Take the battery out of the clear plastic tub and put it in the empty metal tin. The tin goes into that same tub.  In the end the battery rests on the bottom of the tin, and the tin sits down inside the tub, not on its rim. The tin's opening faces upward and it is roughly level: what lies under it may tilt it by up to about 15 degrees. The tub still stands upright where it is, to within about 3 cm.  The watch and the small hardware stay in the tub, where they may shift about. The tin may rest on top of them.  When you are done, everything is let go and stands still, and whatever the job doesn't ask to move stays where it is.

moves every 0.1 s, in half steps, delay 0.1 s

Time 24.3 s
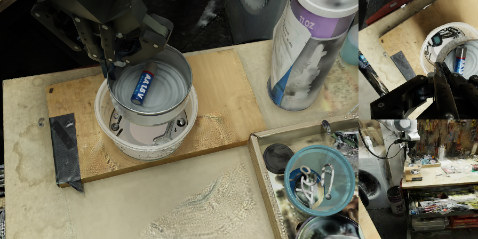C562 R484608322500600500595500468004e402514407

hold
hold
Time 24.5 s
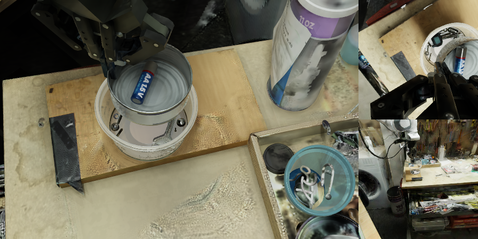C562 R484608322500600500595500468004e402514407

hold
hold
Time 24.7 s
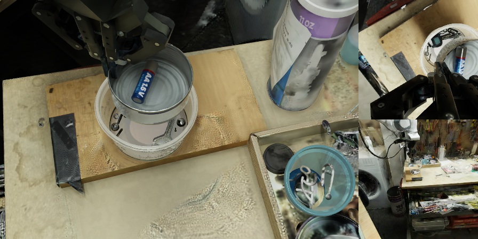C562 R484608323500600500595500468004e402514407

hold
R498522500
R500544500
R500562500
R502572500
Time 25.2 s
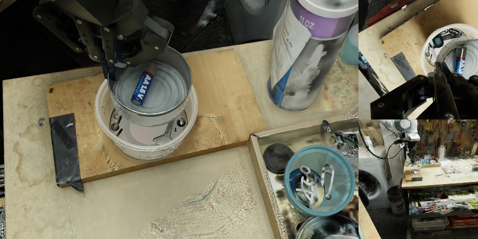C562 R483610323499600501595501468004e403514406

R502558500
R502550500
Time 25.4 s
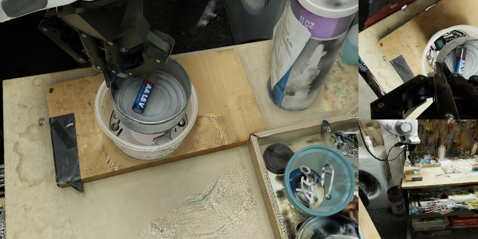C562 R484615323498600502595502468004e404515405

R502542500
R502538500
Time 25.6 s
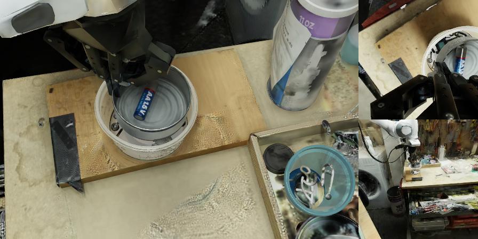C562 R484618323498600502595502468004e405515404

R500532500
R500530500
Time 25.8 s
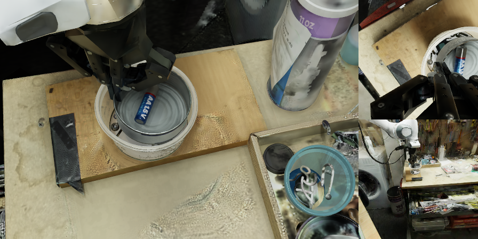C562 R484620323498600502595502468004e406516404

R500526500
R500526500
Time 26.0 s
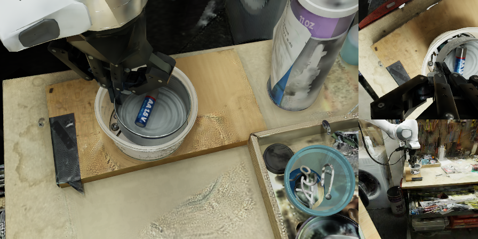C562 R484622323498600502595502468004e406516404

R500526500
R502528500
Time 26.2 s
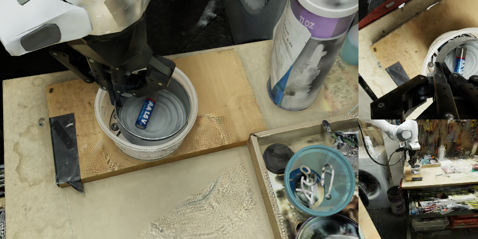C562 R484623323498600502595502468004e406516403

R502524500
R502518500
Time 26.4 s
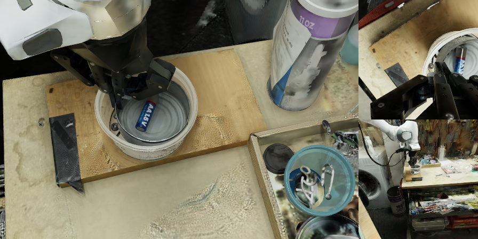C562 R484625323498600502595502468004e407517403

R502512500
R500508502
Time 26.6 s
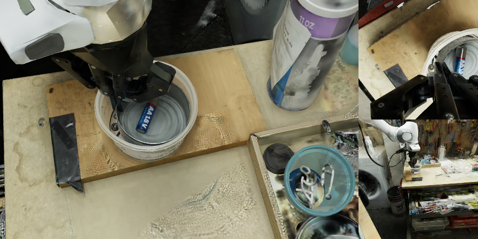C562 R484626323498600502595502468004e407517403

R500506502
R500506504
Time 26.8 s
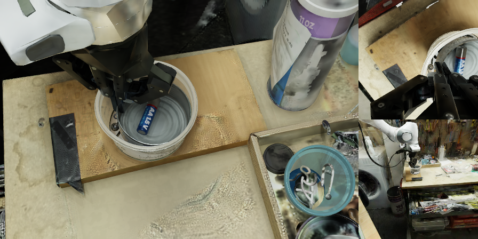C562 R484627322499600501595501468004e407517403

R498502504
R498498504
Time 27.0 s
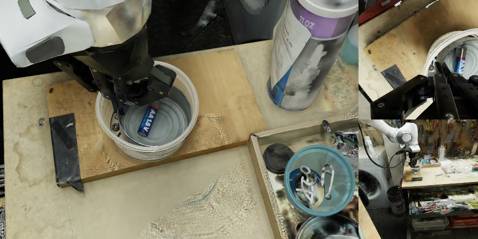C562 R484627322499600501595501468004e407517403

R498496504
R498496504
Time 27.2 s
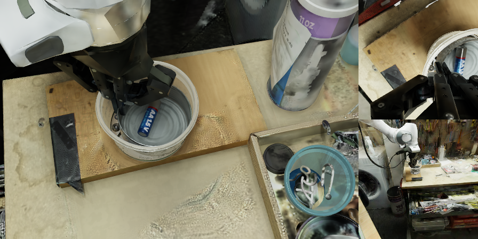C562 R484627322500600500595500468004e407517403

R498496504
R500496502
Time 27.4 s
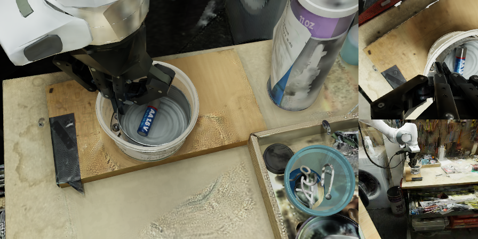C562 R484627322500600500595500468004e406516403

hold
hold
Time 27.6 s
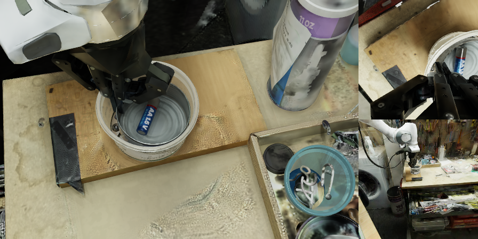C562 R484627323500600500595500468004e406516403

hold
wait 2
R500500500502500502514
